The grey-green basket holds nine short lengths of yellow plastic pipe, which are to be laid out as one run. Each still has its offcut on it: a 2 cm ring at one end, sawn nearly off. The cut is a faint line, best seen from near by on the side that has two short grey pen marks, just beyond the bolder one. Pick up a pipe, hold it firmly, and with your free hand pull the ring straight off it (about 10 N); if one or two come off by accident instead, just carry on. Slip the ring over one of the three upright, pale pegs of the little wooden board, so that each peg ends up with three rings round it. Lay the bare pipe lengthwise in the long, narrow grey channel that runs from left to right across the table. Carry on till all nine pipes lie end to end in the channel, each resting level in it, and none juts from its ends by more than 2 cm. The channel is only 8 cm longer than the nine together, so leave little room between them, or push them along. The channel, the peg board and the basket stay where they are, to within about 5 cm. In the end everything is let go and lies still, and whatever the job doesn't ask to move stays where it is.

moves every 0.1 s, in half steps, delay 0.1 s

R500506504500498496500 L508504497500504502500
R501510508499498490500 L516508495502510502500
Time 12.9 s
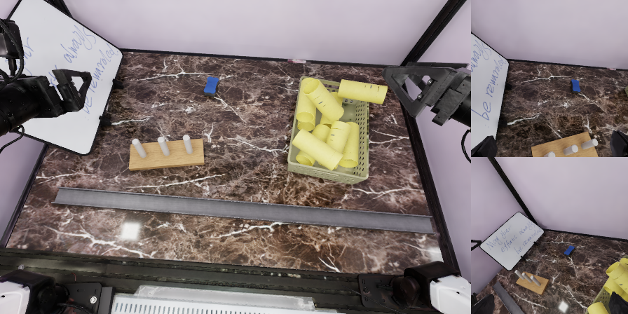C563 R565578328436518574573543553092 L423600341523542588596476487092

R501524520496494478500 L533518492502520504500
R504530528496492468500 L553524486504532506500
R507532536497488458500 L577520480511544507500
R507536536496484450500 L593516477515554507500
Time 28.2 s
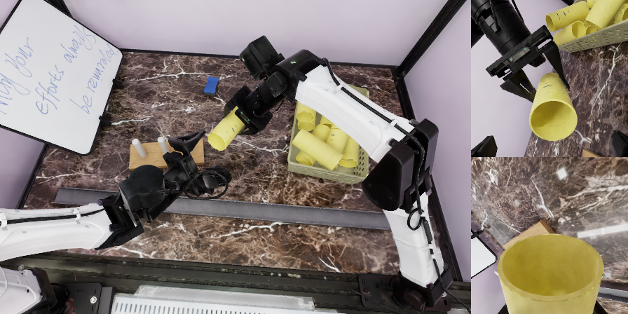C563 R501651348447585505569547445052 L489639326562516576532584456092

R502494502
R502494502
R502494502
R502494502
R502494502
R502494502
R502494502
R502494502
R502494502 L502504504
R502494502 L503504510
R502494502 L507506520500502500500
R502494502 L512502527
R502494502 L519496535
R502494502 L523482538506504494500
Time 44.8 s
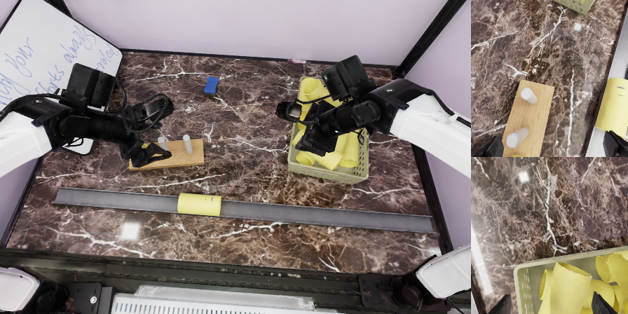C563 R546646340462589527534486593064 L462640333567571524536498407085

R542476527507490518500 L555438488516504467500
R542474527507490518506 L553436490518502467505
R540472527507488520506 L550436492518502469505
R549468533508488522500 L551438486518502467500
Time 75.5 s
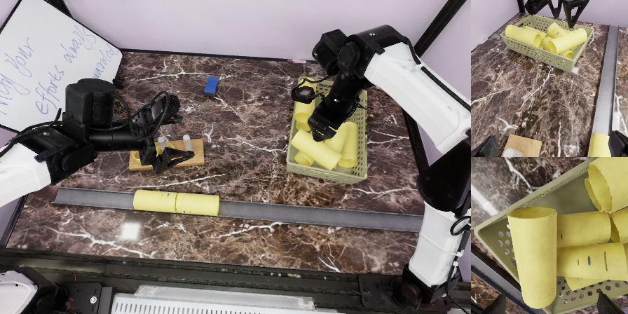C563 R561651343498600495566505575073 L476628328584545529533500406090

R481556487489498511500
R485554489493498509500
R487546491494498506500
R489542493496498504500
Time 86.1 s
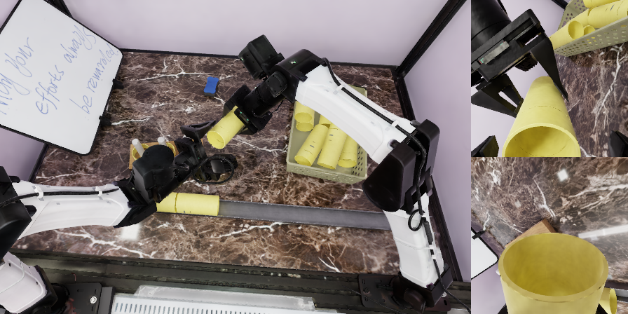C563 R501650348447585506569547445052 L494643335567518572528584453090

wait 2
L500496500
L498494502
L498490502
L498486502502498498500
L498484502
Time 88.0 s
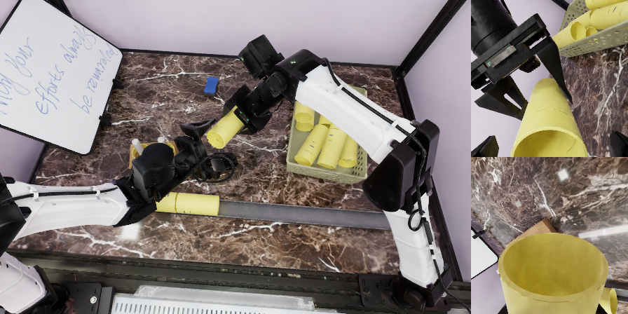C563 R501650348447585506569547445052 L494640336567517572529584454090

hold
L500504500
L500504500
L500504500
L500504500
L500504500
L500504500
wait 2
L500504500500500500460
L500504500500500500460
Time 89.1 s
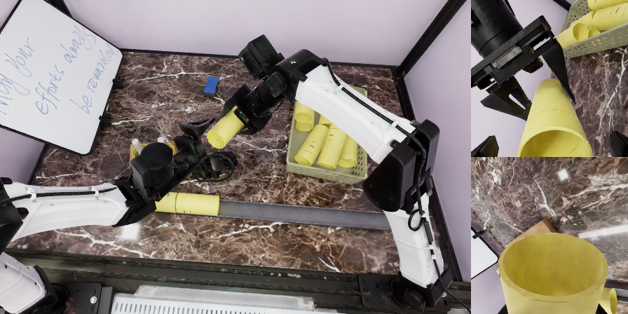C563 R501650348447585506569547445052 L493640336567517573529584454076

L500504500500500500460
R502504498 L500502500500500500460
R502504498 L500500500500500500460
R502504498 L500502500500500500460
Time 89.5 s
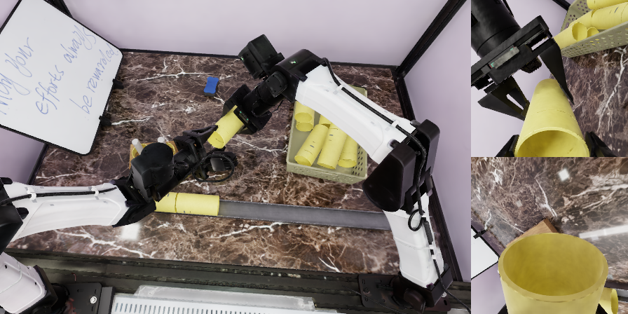C563 R501649348447584507569548445052 L493641336567517572528584454051

R502504498 L500500500500500500460
R502504500 L498500496
R504504502 L495498490
R507506508 L486494477
R511508511 L479490465
R513510519 L468488450
R518514525 L462484443
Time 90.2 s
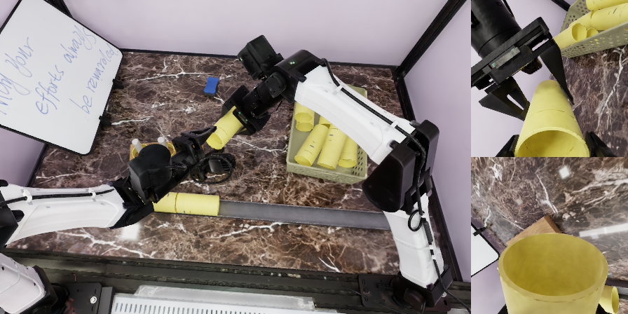C563 R498649346445583504569548446052 L492640333567517572528584454051

R531518540502502494490 L460486441
R546524557505506490490 L459486439
R563530564511504485490 L460494447490494503490
R568532551511498483490 L463502459482494505490
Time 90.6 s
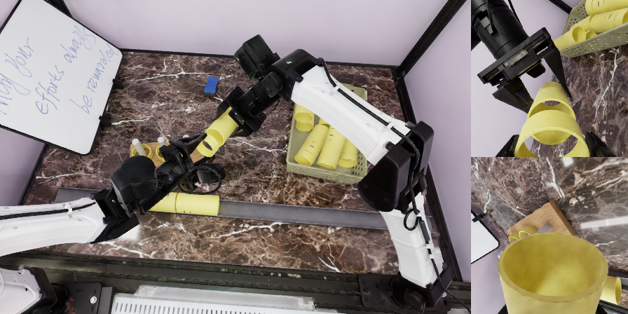C563 R500649349443582503569550447052 L486635326566515573530585456051

R553524506511478483490 L468522480469492512490
R540520477513464483490 L466546495457490519490
R539518457513452483490 L467558508446488524490
R546516448515446483490 L467552520441486522490
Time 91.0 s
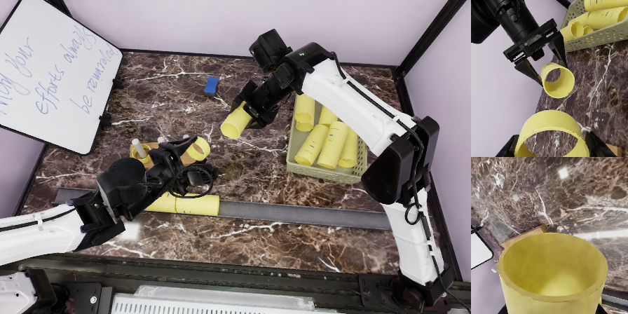C563 R506652351447585501577548458052 L482636325562527573528580447051

R550500446517444485490 L464544525439484522490
R550482446519442487490 L463548519437486523490
R550472448521440488490 L465556513433488523490
R550476448521440488490 L467566508432488525490
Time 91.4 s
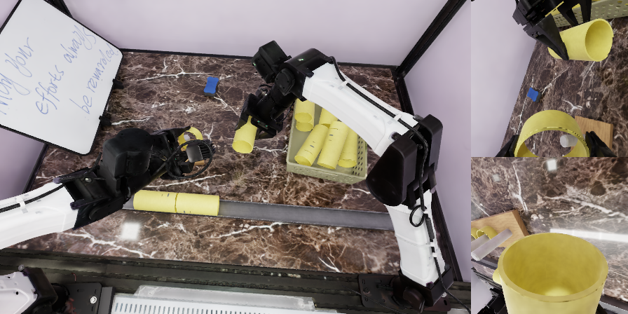C563 R512654344453588494587546483052 L477635333552546571530568434051

R554486446521440486490 L468576506428488525490
R556492444519440485490 L472578500428490525490
R554492446519440485490 L478570498428490525490
R552490444519440485490 L480564497428488523490
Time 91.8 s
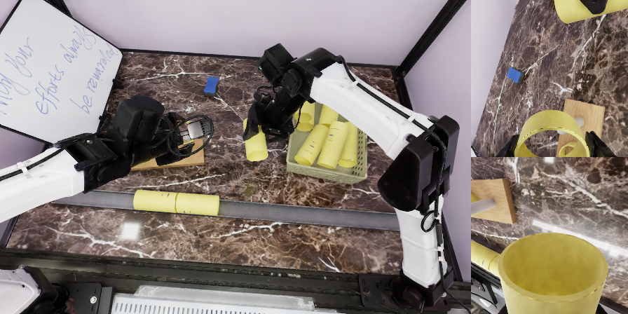C563 R518654338459591489590542511052 L474640340542569560530551420051

R548490442519440485490 L484560495428488523490
R544494441519438483490 L481560491428488523490
R534496443519438485490 L479560486428488523490
R526502444519438483490 L477558482426486524490
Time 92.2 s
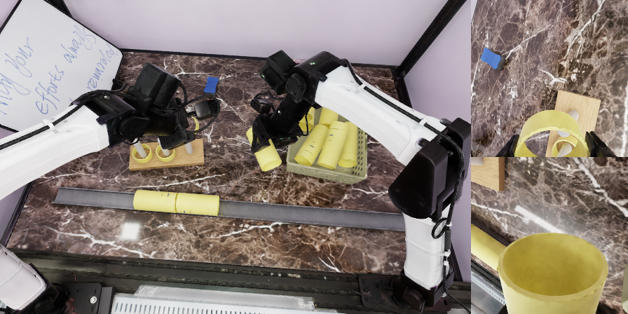C563 R522654331467593486585536538052 L475644347532585543533532411051

R516508445519440483490 L476554478430486523490
R510512445519440483490 L476550474432488523490
R508512445519442483490 L475544462439490520490
R506510449519442485490 L477536454447494518490
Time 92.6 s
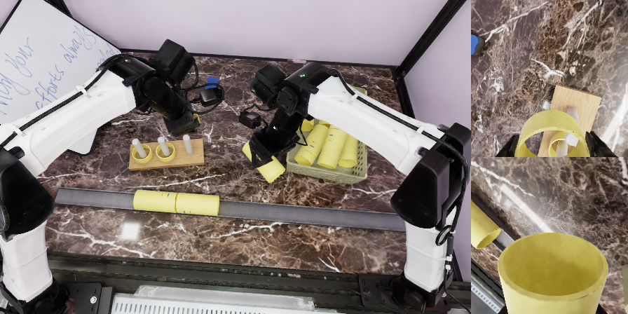C563 R521657323477596485572528564052 L475649353523594525538515409051

R507510455521442484490 L476526448459496513490
R503508458521442486490 L480518447469498508490
R503508460521442486490 L485514453474500506490
R501508460521442486490 L489510461480500503490
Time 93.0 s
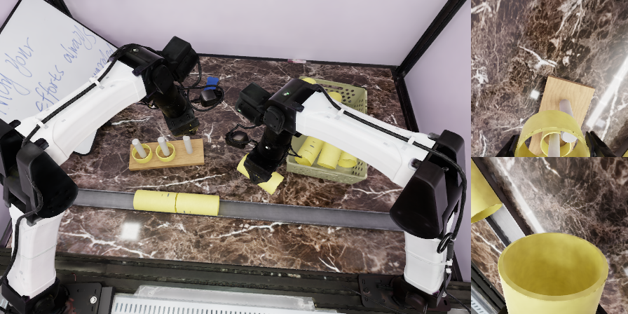C563 R519660316486598486552519583052 L473651351518597515539507408051

R503508462521444486490 L491510465482500503490
R503508462523444486490 L492508469484500503490
R499510462521444486490 L492508471484500503490
R495512464521446486490 L494508478488500503490
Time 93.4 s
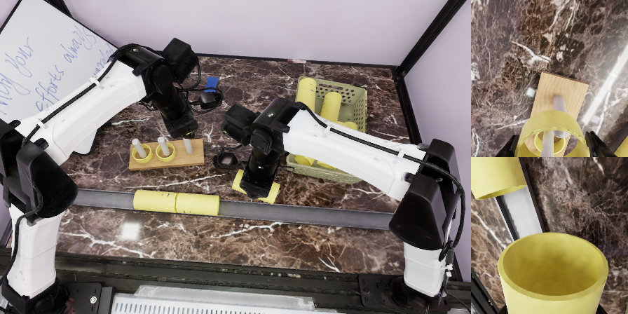C563 R517663309494599490528511595052 L472652349518598511539503408051

R500506478517462491490 L497506486492500503490
R501512484513472491490 L500504496
R501514490511482491490
R497512492512486493490
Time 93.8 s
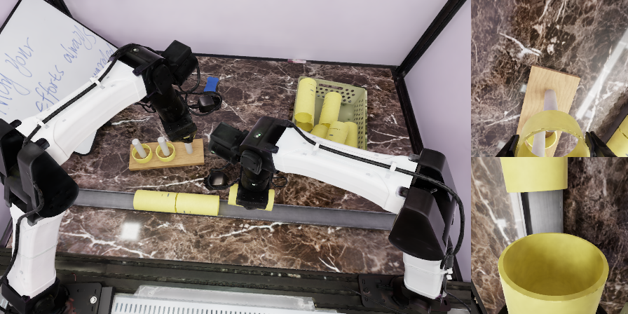C563 R514664305497600495512505599052 L472652347517598507540500408051

R495514488509486491490
R501516490507490491490
R506518494505494490490
R506522498503496490490
